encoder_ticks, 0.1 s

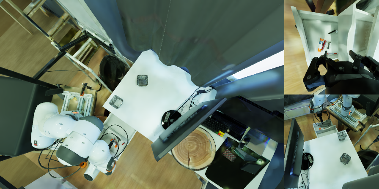R joints 8 51 -41 -139 91 124 -84, 292 -186 -34, 13 40 -90, 43 80 42, 88. Camera 543 128 1143, -2 16 -99, 99 13 0
2143,2630,1583,471,3079,3454,1092,88

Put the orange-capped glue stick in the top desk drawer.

2171,2692,1610,480,3127,3536,1177,52
